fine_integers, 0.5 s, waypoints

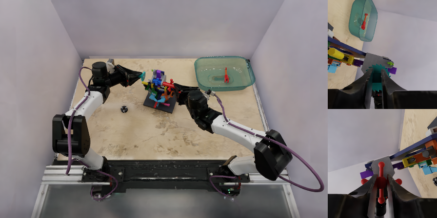R 362 -49 241, 94 23 -27, -29 9 -95, 18. L 426 132 250, 64 -73 -25, 25 -11 96, 14. Camera -155 12 954, 48 0 -87, 0 -100 0
36171,-4922,24074,-14132,13007,-8082,1798,42566,13240,25044,16866,7444,4286,1368

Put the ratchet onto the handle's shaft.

36172,-4920,24086,-14122,12982,-8094,0,41900,11832,23959,16715,7658,3749,0
